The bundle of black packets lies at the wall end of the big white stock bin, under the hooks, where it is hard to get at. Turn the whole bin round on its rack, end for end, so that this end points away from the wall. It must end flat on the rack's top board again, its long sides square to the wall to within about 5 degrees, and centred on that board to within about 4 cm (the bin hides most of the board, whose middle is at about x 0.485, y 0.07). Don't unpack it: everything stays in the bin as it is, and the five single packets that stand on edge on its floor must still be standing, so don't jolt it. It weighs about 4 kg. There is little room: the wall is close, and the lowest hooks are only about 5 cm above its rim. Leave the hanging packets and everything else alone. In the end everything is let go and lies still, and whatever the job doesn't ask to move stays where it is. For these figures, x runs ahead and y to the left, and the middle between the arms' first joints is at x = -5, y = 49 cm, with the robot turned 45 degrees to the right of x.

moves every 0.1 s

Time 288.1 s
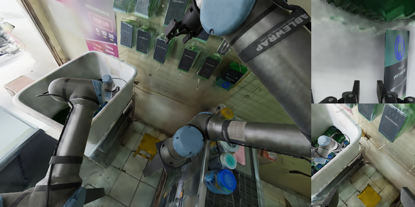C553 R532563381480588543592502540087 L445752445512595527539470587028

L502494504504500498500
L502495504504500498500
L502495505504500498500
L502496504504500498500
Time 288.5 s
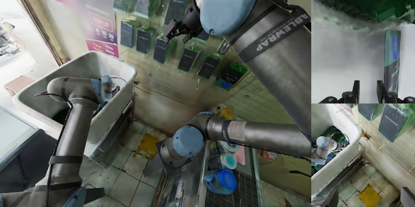C553 R532563381480588543592502540087 L445750447515594532539465585028

L502495505504500498500
L502496505504500498500
L502496505504500498500
L502497504504500498500
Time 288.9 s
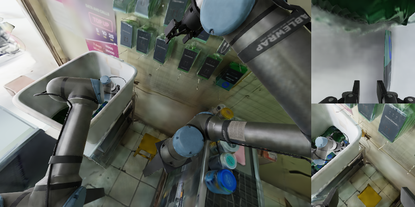C553 R532563381480588543592502540087 L446748449517591537538459583028

L502499502503500498500
L502500502503500498500
L501502501
L501503499
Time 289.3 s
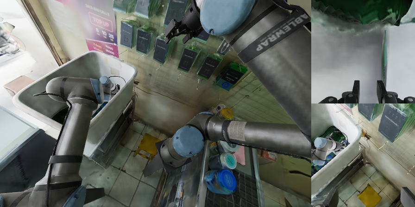C553 R532563381480588543592502540087 L446746450519589541537455581028

L500505497
L500504498
L500504498
L501504498
L501503498
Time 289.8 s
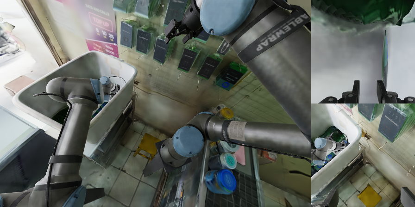C553 R532563381480588543592502540087 L446747450519590540537456582028

L501502499
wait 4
L501499501
L501498502502500500500
L502497504503500499500
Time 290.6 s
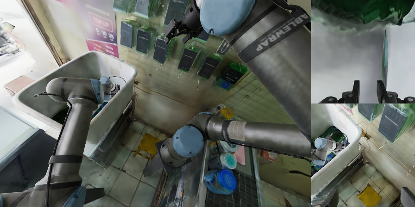C553 R532563381480588543592502540087 L447747450519589541537455581028

L502497505505500498500
L503498505505500497500
L501497506505499498500
L501497506504499498500
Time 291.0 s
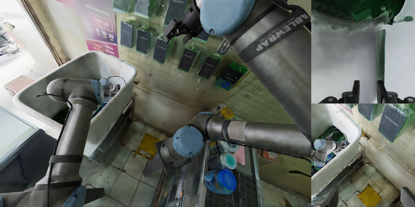C553 R532563381480588543592502540087 L448746452521586546535449578028

L501497506505500498500
L502497507505500498500
L501497506505500498500
L500498504503500499500
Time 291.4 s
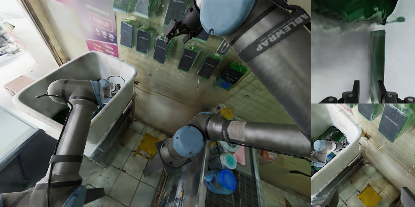C553 R532563381480588543592502540087 L449745455524583551534444575028

L500498504503500499500
L500499504503500499500
L500498505503499498500
L499499503
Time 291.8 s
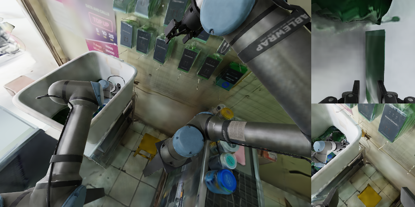C553 R532563381480588543592502540087 L450744456525580554533440573028

L499499503502500499500
L499499503
L500499504503500499500
L499499503
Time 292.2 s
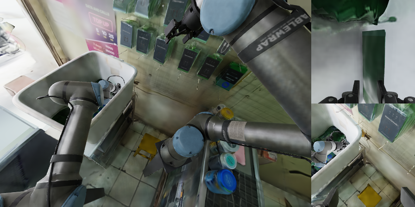C553 R532563381480588543592502540087 L450744457526579556532438572028

L500499503
L499499502502500500500
L499499503
L500499503503500499500
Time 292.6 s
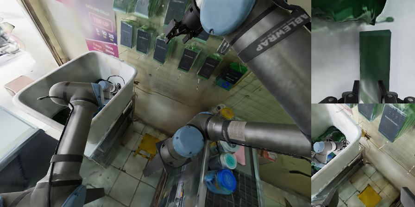C553 R532563381480588543592502540087 L450744458526577558532436570028

L500499503
L500499503502500499500
L498499502
L499499502502500499500
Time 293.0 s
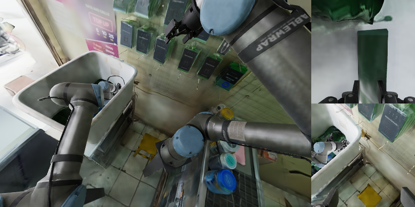C553 R532563381480588543592502540087 L451743458527576559531435569028

L499499503
L499499504
L499499503501499500500
hold
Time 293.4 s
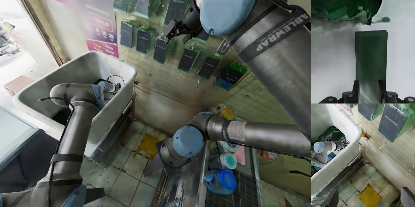C553 R532563381480588543592502540087 L451743459528575560531434568028

hold
hold
hold
L500499499
L500497499
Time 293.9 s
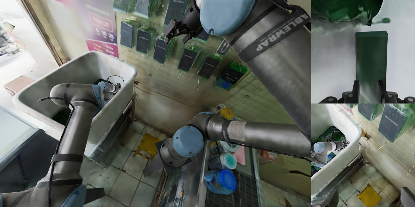C553 R532563381480588543592502540087 L451744459527575560530434568028

L500497500
L500495503
L500495503
L500496503
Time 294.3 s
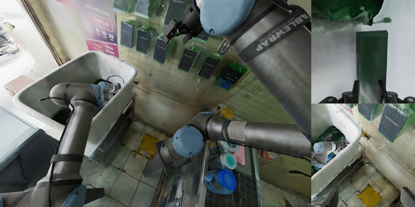C553 R532563381480588543592502540087 L451743459527575560530434568028

L500497502
L500497502
L500498501
L500498501
hold
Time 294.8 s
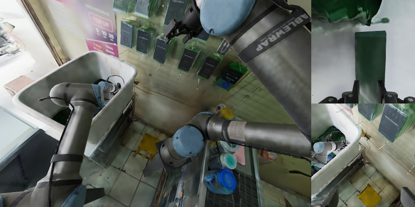C553 R532563381480588543592502540087 L451743459527575561530433568028

L500498500
L500498500
hold
hold
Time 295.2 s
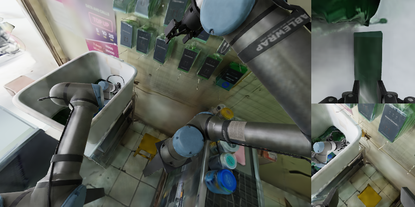C553 R532563381480588543592502540087 L451742459527575561530433568028

hold
hold
L500499499
L500498499
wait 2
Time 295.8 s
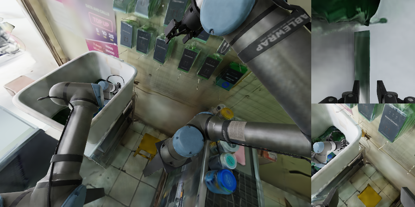C553 R532563381480588543592502540087 L451742459527575561530433568028

hold
hold
hold
L500501501499500500500
L500503501497500501500
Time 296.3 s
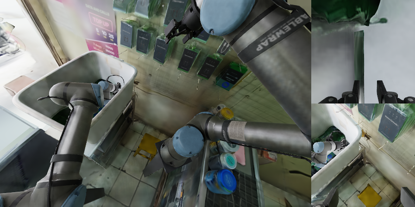C553 R532563381480588543592502540087 L451742459527575560530434569028

L500504502494500503500
L501505501493500503500
L501502502494500503500
L501502502494500502500
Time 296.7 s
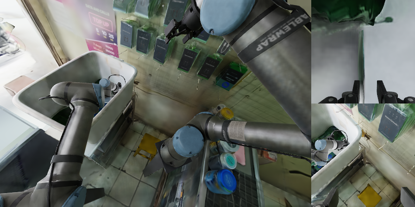C553 R532563381480588543592502540087 L451744459525581554533441574028

L501502502494500503500
L501502502495500502500
L501502502496500502500
L500502502496500502500
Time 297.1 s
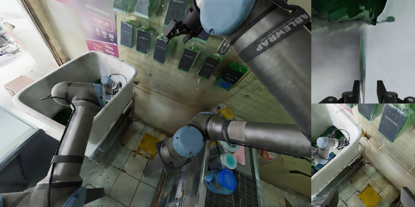C553 R532563381480588543592502540087 L451744460522585549534447577028

L501503501496501502500
L501504500495501502500
L501505500495500502500
L501506499496500502500
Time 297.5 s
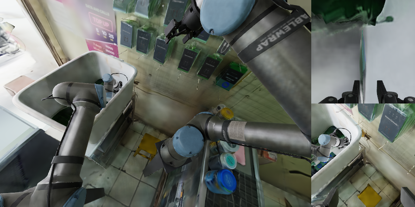C553 R532563381480588543592502540087 L451744461520588544536452580028

L501507498496500502500
L501506499496500501500
L500506499495500502500
L500506499496500502500
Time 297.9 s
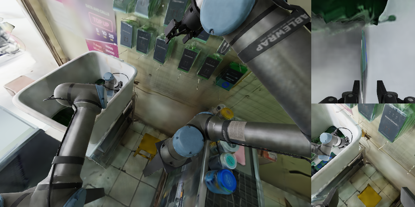C553 R532563381480588543592502540087 L451745461518590540537456582028

L501506499496500502500
L501505499
L501504498
L500504498
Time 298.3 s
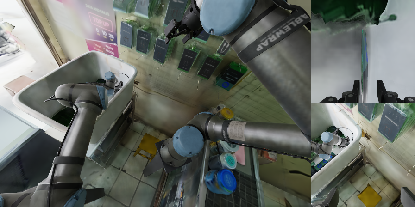C553 R532563381480588543592502540087 L452746461517591537538459583028

L500504498
L500503499
hold
hold
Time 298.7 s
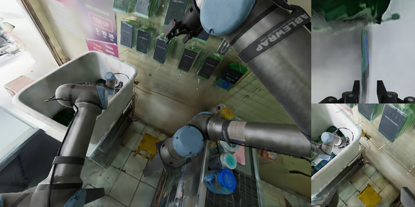C553 R532563381480588543592502540087 L452747461517591537538459583028

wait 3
L500500500500500500492
L500500500500500500492
L500500500500500500493
hold
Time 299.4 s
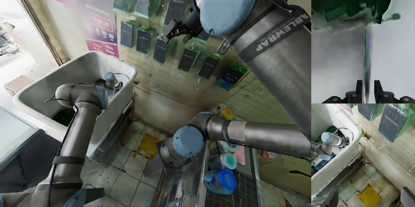C553 R532563381480588543592502540087 L452747461517591537538459583020

hold
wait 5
L500500500500500500492
L500500500500500500492
L500500500500500500492
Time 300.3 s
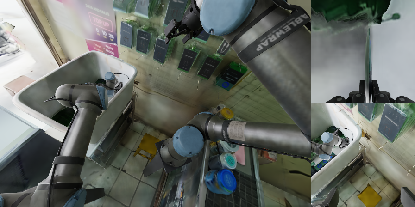C553 R532563381480588543592502540087 L452747461517591537538459583012

hold
hold
hold
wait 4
L500500500500500500488
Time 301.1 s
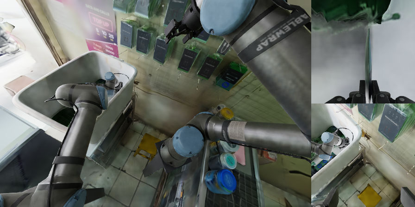C553 R532563381480588543592502540087 L452747461517591537538459583011

L500500500500500500488
L500500500500500500489
L500500500500500500492
L500500500500500500492
L500500500500500500492
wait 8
L500498500
L499496499499500500492
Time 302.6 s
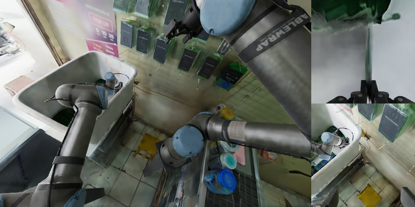C553 R532563381480588543592502540087 L452747461517591537538459583009

L498491496497500501492
L497485495496500502492
L496483495496500502492
L497483494496500502492
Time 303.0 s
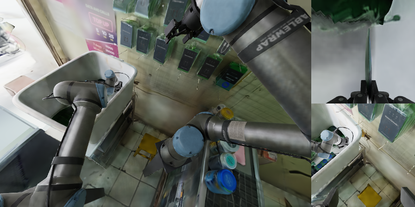C553 R532563381480588543592502540087 L451743458515593532538464585009

L496484493495500502492
L495483492495499503492
L496486494496500502492
L496486493497500502492
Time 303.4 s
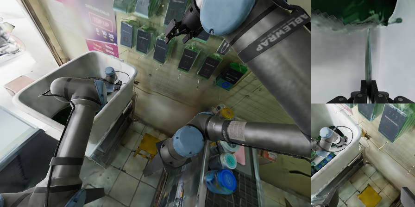C553 R532563381480588543592502540087 L449739455512596526539471587009

L496486492497500502492
L494485491496499502492
L495487493496500502492
L496486494497497501492
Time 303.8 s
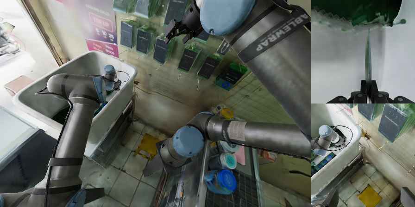C553 R532563381480588543592502540087 L447735452510597522539476589009

L495485494499493500492
L496483493499490499492
L495483493499491499492
L494484494499492500492
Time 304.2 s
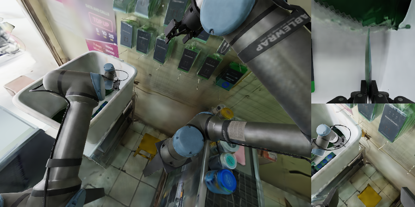C553 R532563381480588543592502540087 L446730449509597521529478593009

L494485494499492500492
L494484495500491500492
L494483494499491499492
L494482494499491499492
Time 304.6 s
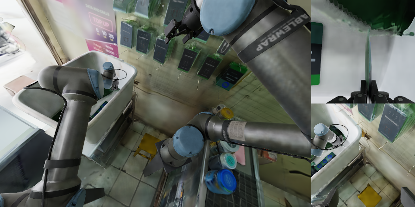C553 R532563381480588543592502540087 L445726446507598520519479596009

L494484495499492500492
L494485494499492500492
L493485494499492500492
L493483494499491499492
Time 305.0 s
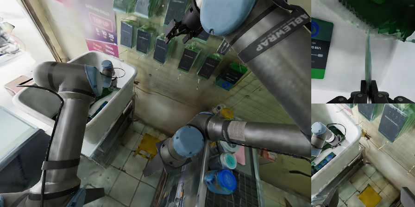C553 R532563381480588543592502540087 L443721444505598519509481598009

L493483493499491499492
L494484494499491500492
L493485494499492500492
L492485495499491500492
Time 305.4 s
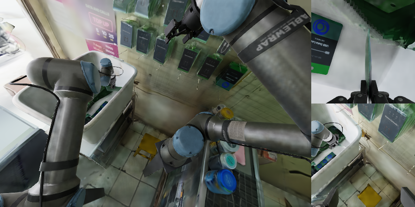C553 R532563381480588543592502540087 L441717441504598518498482598009

L492484494499491499492
L492483494499491499492
L493485494499492500492
L492485495499492500492
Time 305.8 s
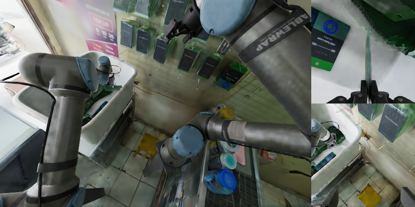C553 R532563381480588543592502540087 L438712439503599516487484598009

L490486495499491500492
L489484495499491499492
L489485495499491499492
L490486496499492500492
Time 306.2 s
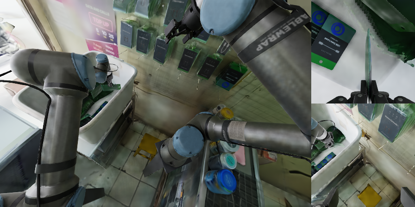C553 R532563381480588543592502540087 L435708437502599515476486596009

L490487497499492500492
L488487497499491500492
L486486497499491499492
L486486497499491499492
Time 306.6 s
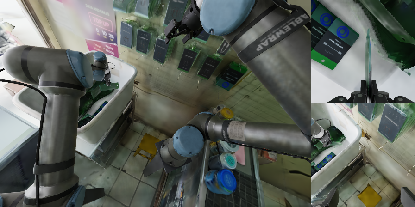C553 R532563381480588543592502540087 L431704436501599513466488593009

L488487498499492499492
L488489499499492500492
L486490500499491500492
L483490501499491500492
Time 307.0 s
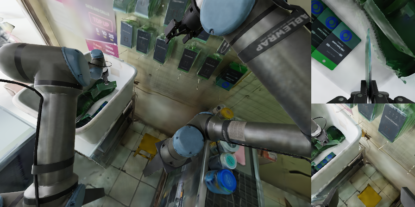C553 R532563381480588543592502540087 L427701435500599511456490589009

L483489502499490499492
L485490502499492499492
L486491503499492500492
L485492504499492500492
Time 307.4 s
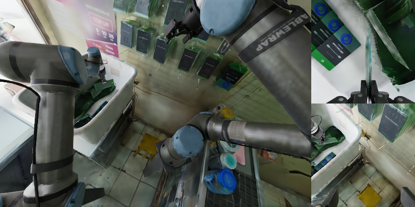C553 R532563381480588543592502540087 L422699435499600509447492584009

L483492504499491500492
L482494504499490499492
L485495503499492499492
L485496504499492499492
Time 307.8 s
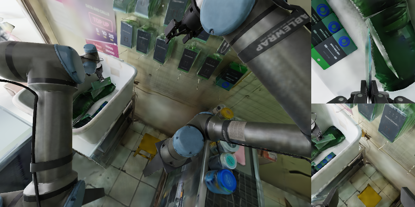C553 R532563381480588543592502540087 L416697436499600508438493578009

L485498504498492500492
L483499505498490500492
L483499504499491500492
L485499503499492499492
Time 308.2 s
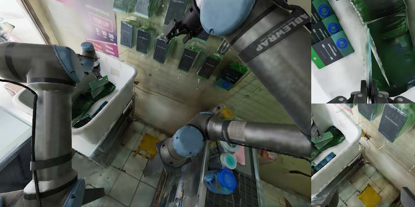C553 R532563381480588543592502540087 L411696438499600506429495571009

L485499504499492499492
L485499506498491499492
L484500506499491500492
L485500505499491500492
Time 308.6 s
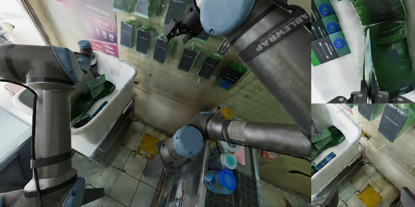C553 R532563381480588543592502540087 L406696440499600504422497563009

L485500504499492500492
L490500503499495499492
L491500503499496499492
L491501503499495500492
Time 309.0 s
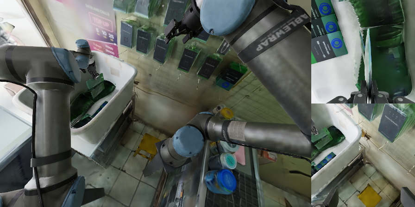C553 R532563381480588543592502540087 L402696441499600503418498557009

L489500504499494500492
L490501503499495500492
L491500503499495499492
L492501502499496500492
